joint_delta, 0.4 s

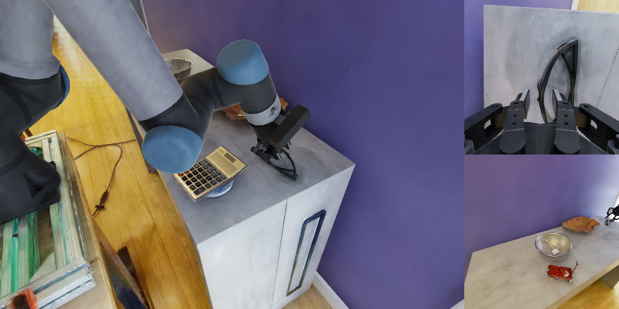R joints -220 -58 127 -177 -71 47, 553 -178 43, 45 6 -89, -88 -10 -46, 30. Camera 197 -531 436, 39 66 -64, 84 -54 -4

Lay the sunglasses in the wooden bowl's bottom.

R499500499503502494470
